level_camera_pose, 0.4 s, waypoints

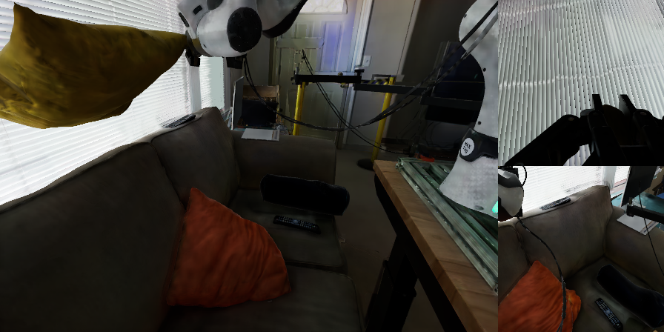R -181 -44 790, -51 0 86, -11 99 -7, 23. Camera 696, 1 40 91, 100 -2 0
R455489447449500586489599493023

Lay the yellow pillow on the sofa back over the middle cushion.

R421513451428511569497598481000
